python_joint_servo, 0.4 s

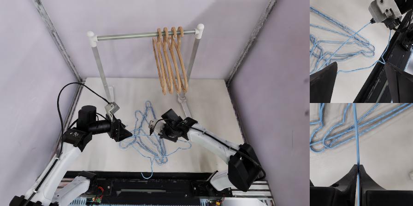R joints 42 86 63 -42 -8 -35, 239 -85 118, 21 37 -90, 97 -21 14, 3. L joints -15 56 50 -30 45 -1, 220 126 247, 38 -83 -40, -72 -54 43, 76. Camera -116 -4 958, 57 0 -82, 1 -100 1
right.servo_j([0.740, 1.505, 1.095, -0.741, -0.141, -0.613])
right.gripper.move(0.003)
left.servo_j([-0.261, 0.977, 0.877, -0.521, 0.783, -0.023])
left.gripper.move(0.076)

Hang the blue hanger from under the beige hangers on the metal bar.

right.servo_j([0.749, 1.469, 1.202, -0.871, -0.311, -0.892])
right.gripper.move(0.000)
left.servo_j([-0.236, 0.901, 0.897, -0.969, 0.749, 0.543])
left.gripper.move(0.077)
